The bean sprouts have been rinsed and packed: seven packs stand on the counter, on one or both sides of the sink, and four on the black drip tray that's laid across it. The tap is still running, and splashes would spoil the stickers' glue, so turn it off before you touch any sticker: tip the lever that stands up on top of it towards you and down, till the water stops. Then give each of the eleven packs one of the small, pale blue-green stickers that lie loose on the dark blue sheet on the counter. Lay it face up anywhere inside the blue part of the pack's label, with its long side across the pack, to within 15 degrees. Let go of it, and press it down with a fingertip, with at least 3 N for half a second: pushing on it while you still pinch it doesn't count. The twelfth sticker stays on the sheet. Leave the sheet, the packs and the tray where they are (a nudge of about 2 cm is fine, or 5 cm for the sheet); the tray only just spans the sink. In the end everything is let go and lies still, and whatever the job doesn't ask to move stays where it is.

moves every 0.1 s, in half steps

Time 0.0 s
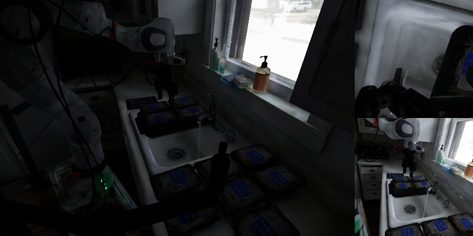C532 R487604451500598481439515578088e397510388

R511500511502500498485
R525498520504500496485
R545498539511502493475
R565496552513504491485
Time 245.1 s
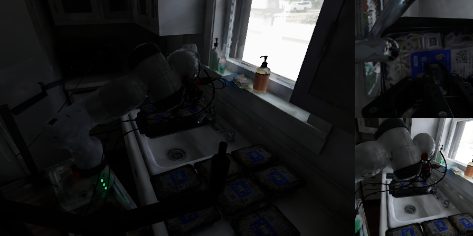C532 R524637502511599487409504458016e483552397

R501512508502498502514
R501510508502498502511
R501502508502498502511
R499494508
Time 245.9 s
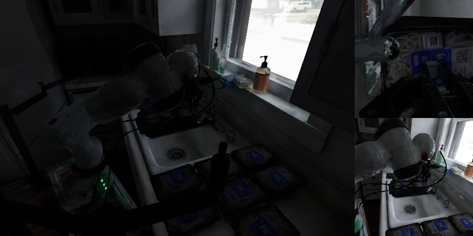C532 R524637502511599487409505458017e484552397

R505494488500498502477
R505502490500498502488
R503506492
R500510494
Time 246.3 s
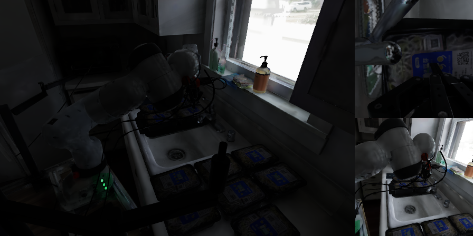C532 R525637501511599487409505459000e484552397

R500514494
R500516496
R500518498
R500518500
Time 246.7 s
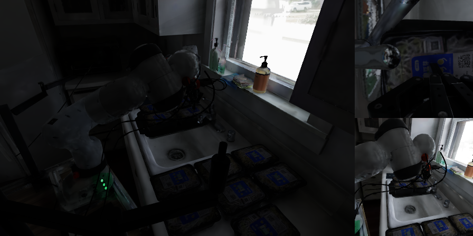C532 R525638501511598486409505459000e484552397

R498518500
R498516502
R498516502
R498518502
R498518502
R498516502
R498516502
R498516502
R498516502
R498516502
R498516502
R498516502
R498498502
R496480502500500500500
R483464509
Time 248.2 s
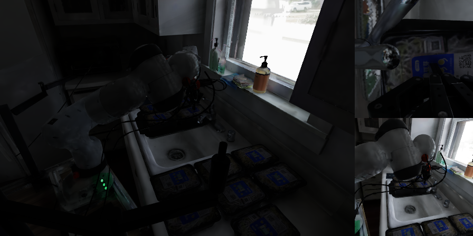C532 R525638501511598487409505458000e484552397

R473450514500504500500
R450446523498504500514
R430448527496506502509
R416454530494506502505
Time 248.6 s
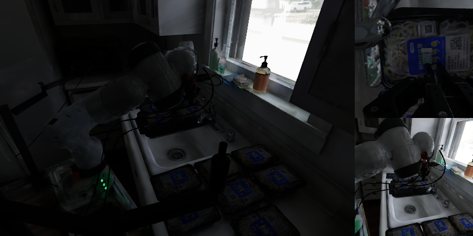C532 R519633507512599489409507459011e483551399

R410464532494506502504
R410472534494506502507
R412476532496506504507
R412482532496508504507
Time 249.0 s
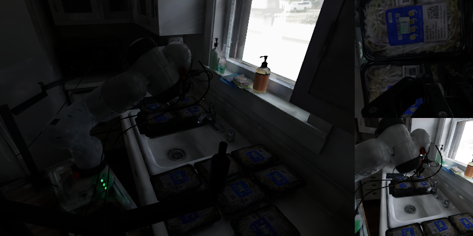C532 R506630515512599489408507461017e481549404

R414486532498508504506
R416488532498508506500
R415492536498506506507
R417494541500506506507
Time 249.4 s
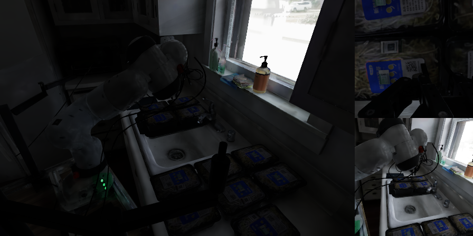C532 R494630522511599490407507464027e480548410

R419498543500506506505
R419502547500508506507
R420508551502508506507
R424510553501508508500
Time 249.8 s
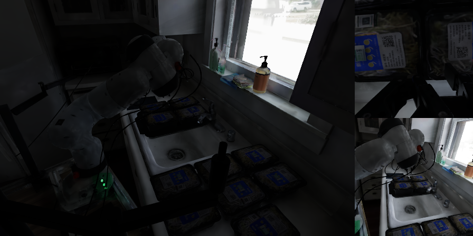C532 R483631528511599490406507465037e479549416

R428512557501508508500
R428512559501508508500
R430514563501508510500
R428516563501508510500
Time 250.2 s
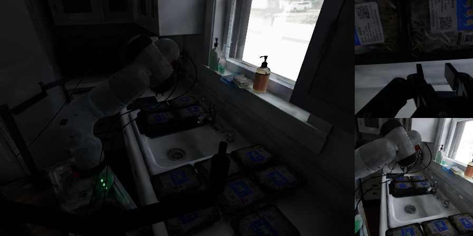C532 R470634537511599492406508468037e476550424

R427520565501508512500
R427522565501508512500
R425524565501508512500
R425526565501508512500
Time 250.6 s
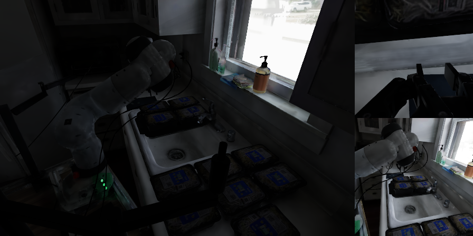C532 R460637546509599494405507471037e474552433

R428528563501506510500
R430532563501506510500
R430536563501508510500e480548563
R432538564501508508500
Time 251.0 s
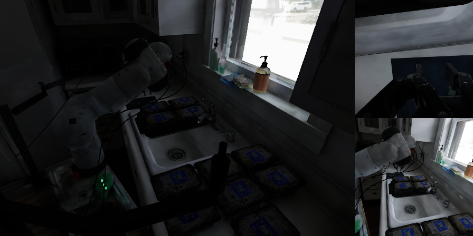C532 R449641554506600496404505472037e471555441

R434542564501508508500
R436548564501506508500
R438550564501506508500
R444556558502506506500
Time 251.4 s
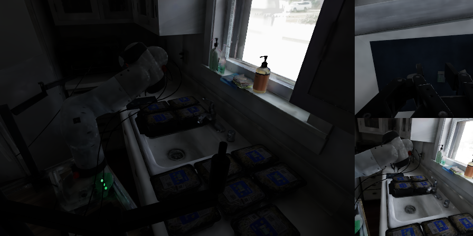C532 R438647563504600498403503475037e466561449

R450556551502506506500
R459554541500506506500
R470548534500506506500
R476540528500506504500
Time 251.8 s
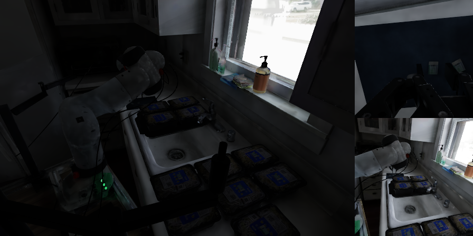C532 R431654568502600499403502477037e463566455

R487530521
R491528515
R493528512
R495530510
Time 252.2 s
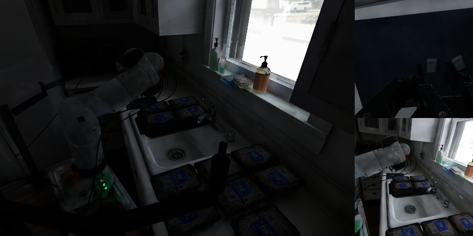C532 R429656570502600500403502478037e462568457

R493532510
R493532510498502504500
R493532510
R495528508
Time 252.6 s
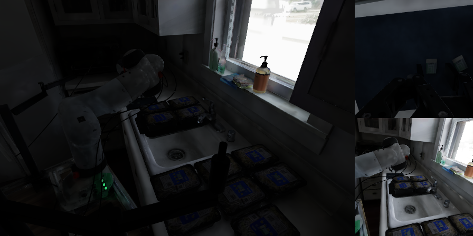C532 R429659571502600500402502478037e462569457

R495522508
R498516506
R498514506
R498512504
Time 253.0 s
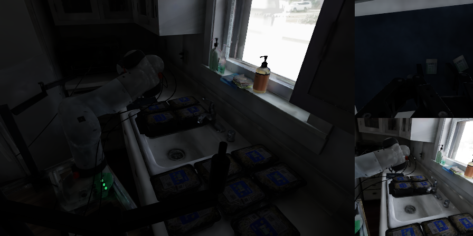C532 R429660571501600500402501478037e461570458

R498512504
R498512504
R500510502
R500506500
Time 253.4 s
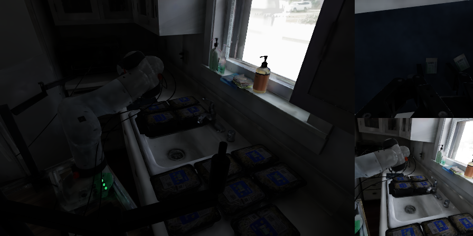C532 R428662572500600500402500479037e461572459

hold
R502498496
R502496494
R502496496
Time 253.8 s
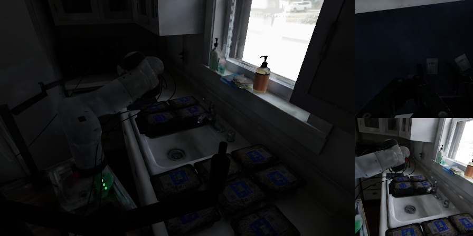C532 R428662572500600499402500479037e461572459

R500496496
R500496498
R500494498
R500494498
R500494498
R500496498
hold
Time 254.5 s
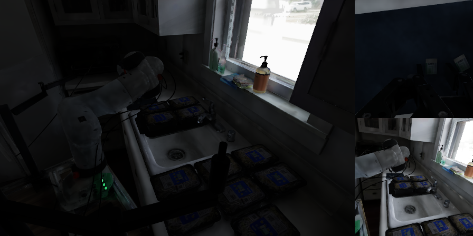C532 R428662572500600499402500479037e461572459

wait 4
R502506500500502500500
R502514502
R500518502
R500522502
R500524504
R498524504
R496524506
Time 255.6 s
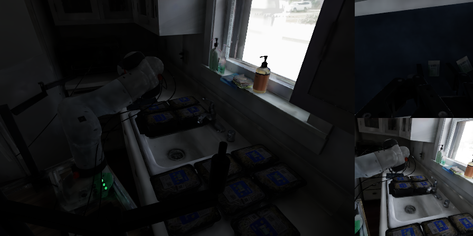C532 R429663571501600498402501479037e461572459

R494526506
R494528506
R492528505
R492530505
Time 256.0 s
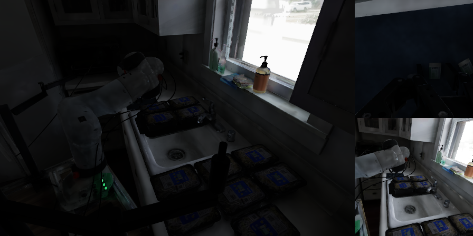C532 R429664571501600498402501479037e461573459

R492530503500504502500
R492526505
R489524507
R489520507502504502463
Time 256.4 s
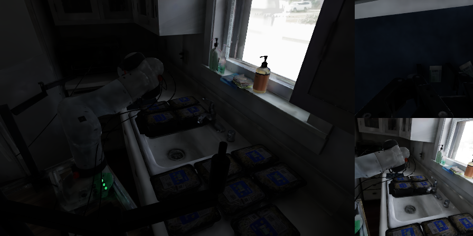C532 R429665570502600497402501479034e461573459

R491518509502504502463
R493502508504504502468
R496490504504504502478
R501472492504502502484
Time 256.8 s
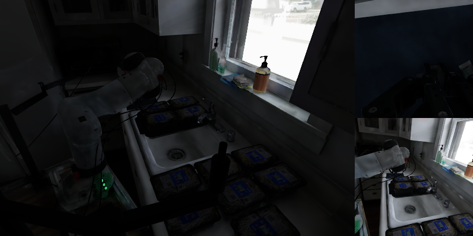C532 R429665571501600498402501479016e461573459

R507458478504500502484
R519446455502498502484
R526440436502496502490
R534430410500494502490
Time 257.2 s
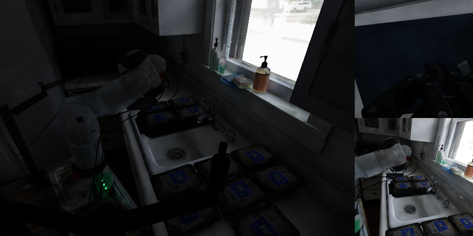C532 R433657568501600500402501478016e465569454

R539424392500492502490
R542422377498492502490
R545424369498492502490
R541436374498492502490
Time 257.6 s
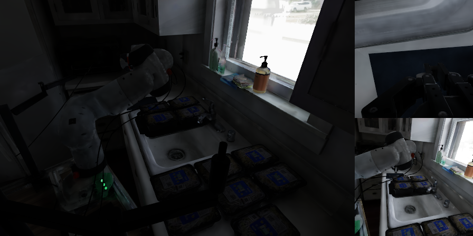C532 R441645553501600500403501474016e474560439

R534446384498492502490
R527454396498494502490
R525458403500494502490
R524460407
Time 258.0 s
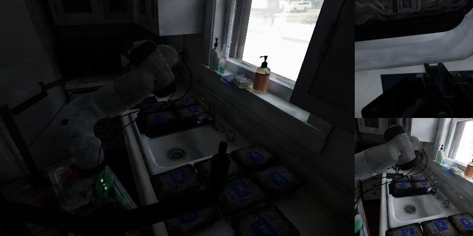C532 R448638539501600499404501471016e479554425

R526460410500494502490
R528460408500494502490
R530460408500494502490
R530462412
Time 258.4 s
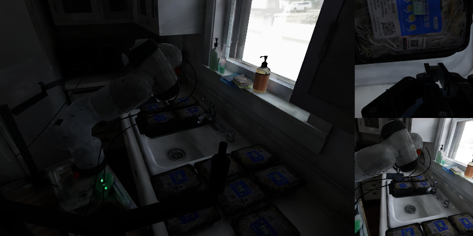C532 R454633526502600499405501468016e482551411

R530464412502496504490
R530468412502494504490e505490396
R530468412502494504490
R528472414504494504490
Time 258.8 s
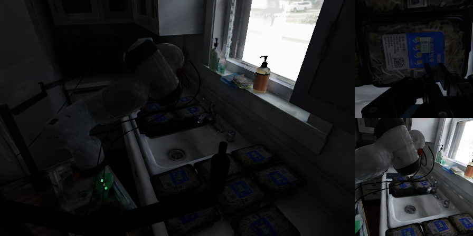C532 R461630513503600497406502466016e482550397

R526474414504496506490
R524476417505496508490
R524480417505494508490
R524482417507494509490
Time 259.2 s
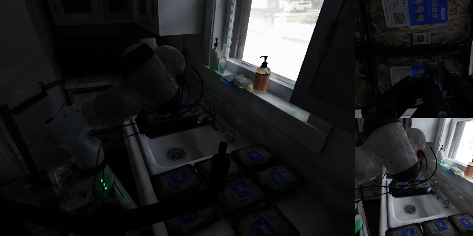C532 R467629501504600496407503464016e481549385

R523484419507494509490
R523490425507496509490
R520496437510496507490
R515498449510496507490e493544423
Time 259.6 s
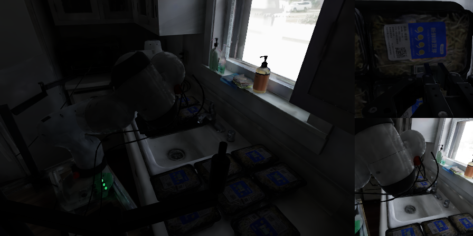C532 R472630487502600495408500461016e479552371

R513498461510496505490e494542435
R512494473510496503490
R509490487510498503490
R506492494510498501490
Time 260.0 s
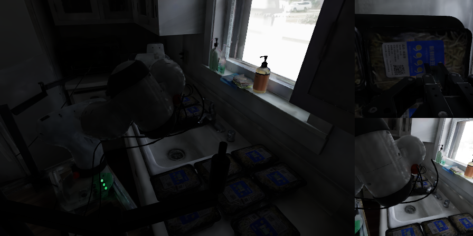C532 R474631481500600495408498460016e478556364

R506496500510498501490
R506498500510498501490
R506502500510498501490
R508504501510500501490
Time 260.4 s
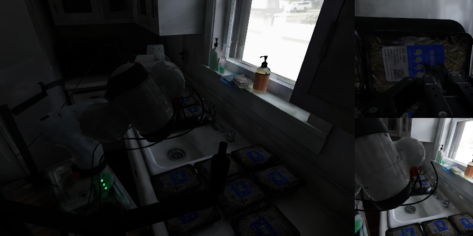C532 R475632479501600495409499459016e478557363

R508508501510500501490
R506504504510500503490
R503500508510500503490
R503494512510500503490
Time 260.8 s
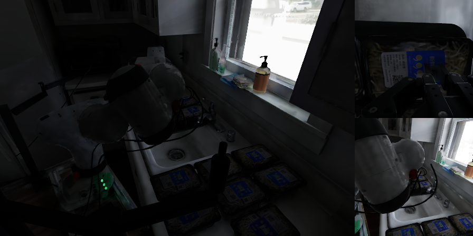C532 R475634477501600495409499459016e478558361

R503492514510500501490
R503492514510500501490
R503492514510500501490
R501492514510500503490
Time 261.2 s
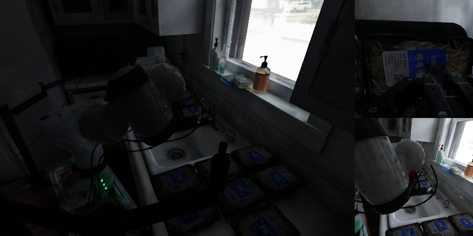C532 R475634478501600496409499459016e478558361

R501494510508500503490
R500496506506500500490
R500496504
hold
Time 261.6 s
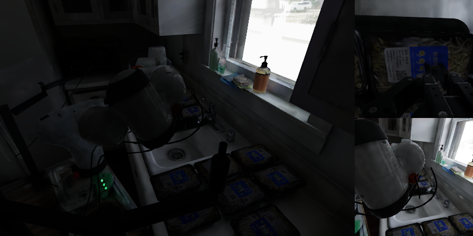C532 R476633479500600500409500459016e478560360

hold
hold
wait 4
R502508498
R504516498
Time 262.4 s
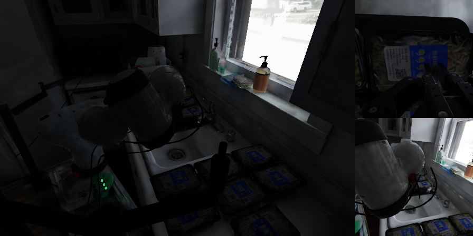C532 R475633479500600500409501458016e478560360

R504524498498504500490
R504530498
R502530500
R502526502
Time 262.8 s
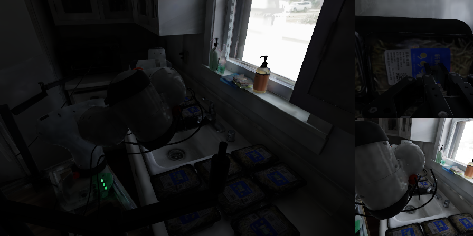C532 R476636479501600500409501458016e478560359

R500522502
R498518504
R498516504
R498514504
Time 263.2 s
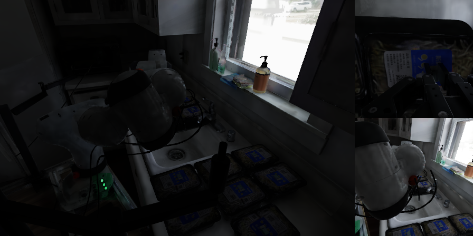C532 R476637479501600500409500458016e478561359

R498512504500504500514
R498510504500504500511
R498502502500504500511
R498494502
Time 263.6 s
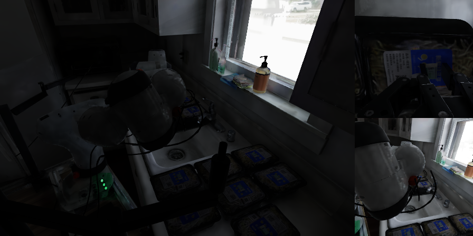C532 R476637479501600500409501459027e478561359

R500488502
R500484502
R500486502500502500473
R500488500498502500473
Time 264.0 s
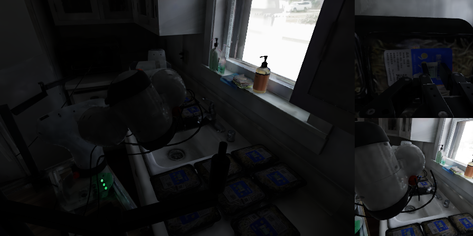C532 R476637479501600500409501459017e478561359

R500496500498502502477
R500502500498502502488
R500506500
R500512500
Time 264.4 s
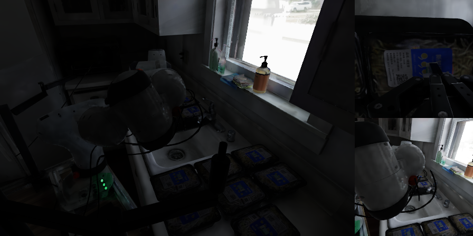C532 R476637479501600500409501459000e478561359

R500514500
R500516502
R500516502
R498516502
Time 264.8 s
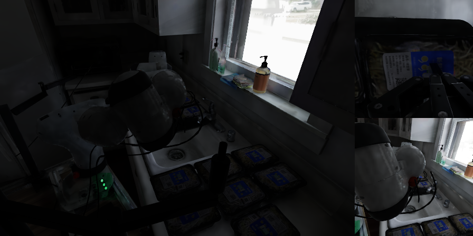C532 R476639479500600500409500459000e478561359

R498516504
R498518504
R498518504
R498520502
R498520502
R498520502
R498520502
R498520502
R498520502
R498520502
R498520502
R498520502
R498500502
R500480500
R498458502500500500514
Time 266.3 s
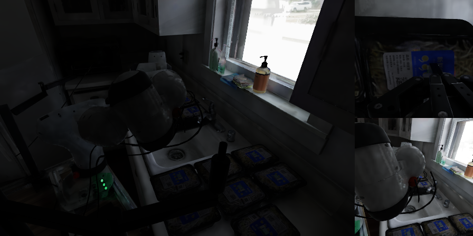C532 R476638479501600500409501459002e478561359

R496440502500500500514
R494418502498500502540
R492406499496502504530
R492386501494502504540
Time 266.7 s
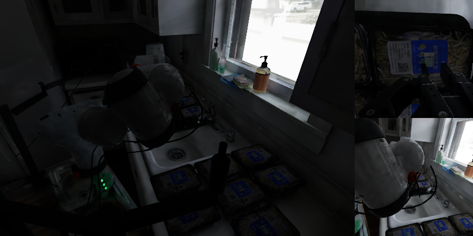C532 R475628481502600503409503459029e477559359

R492368503494502504540
R494380504492500503540
R496398504492500503540
R498434502492498503534
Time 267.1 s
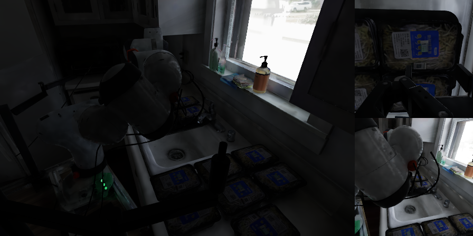C532 R474613482502600503408503460069e476555361

R498462498492498503524
R498478494492498503514
R499484492492498505505
R499484490492498505500
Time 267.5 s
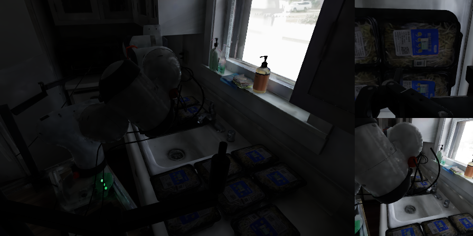C532 R474611483503600503408504460088e476554362

R501484492492498505500
R502484494494498504500
R502488498
R502494498
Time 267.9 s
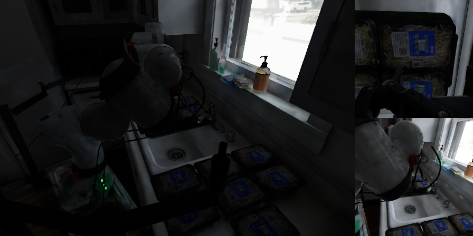C532 R474609482500600500409500460088e476553363

hold
hold
hold
hold
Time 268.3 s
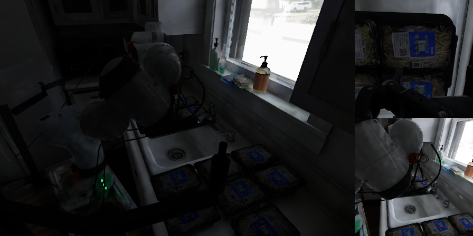C532 R474609482501600499409500459088e476552364

hold
hold
hold
hold
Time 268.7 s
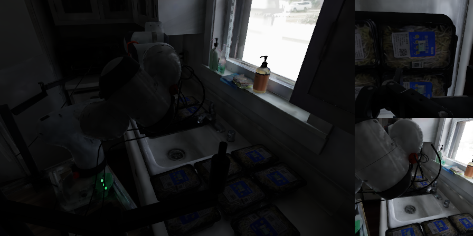C532 R474609482501600499409500459088e476552364

hold
hold
hold
hold
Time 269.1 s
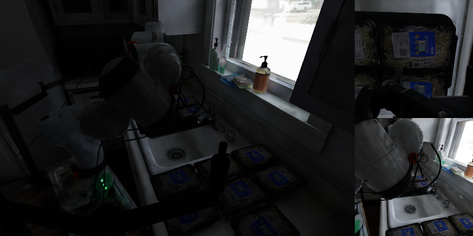C532 R474609482501600499409500459088e476552364

hold
hold
hold
